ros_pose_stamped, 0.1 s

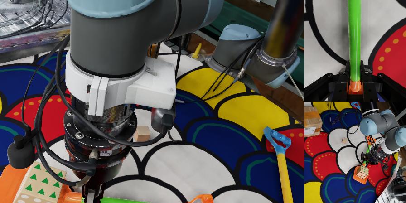R 671 120 26, -1 0 -100, 72 70 -1, 20. Camera 831 293 455, -65 -44 -61, -68 71 21
pose: {position: {x: 0.6709, y: 0.1199, z: 0.0256}, orientation: {x: -0.388, y: -0.921, z: 0.001, w: 0.005}}
gripper: {position: 0.0197}

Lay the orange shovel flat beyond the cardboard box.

pose: {position: {x: 0.6716, y: 0.1206, z: 0.0481}, orientation: {x: -0.389, y: -0.921, z: 0.001, w: 0.002}}
gripper: {position: 0.0004}
